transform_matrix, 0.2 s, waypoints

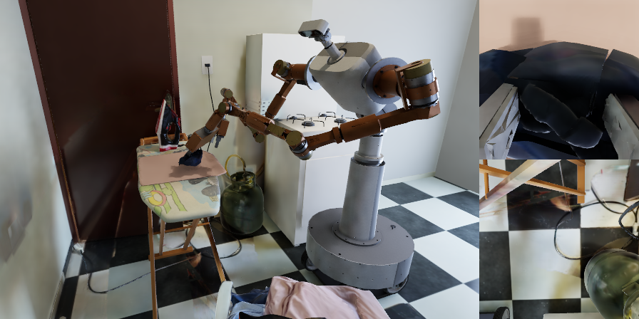R 430 -468 23, 30 -3 -95, 0 -100 3, 84. L 617 -184 76, 42 -47 -78, -70 -72 5, 33. Camera 849 1082 507, -32 -88 -34, -94 35 0
right matrix: 0.953 -0.004 0.303 0.430 0.004 -1.000 -0.026 -0.468 0.303 0.026 -0.953 0.023; gripper: 0.084
left matrix: 0.583 -0.696 0.418 0.617 -0.521 -0.716 -0.465 -0.184 0.623 0.053 -0.780 0.076; gripper: 0.033

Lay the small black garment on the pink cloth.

left matrix: 0.555 -0.692 0.462 0.634 -0.504 -0.722 -0.474 -0.210 0.662 0.030 -0.749 0.064; gripper: 0.000
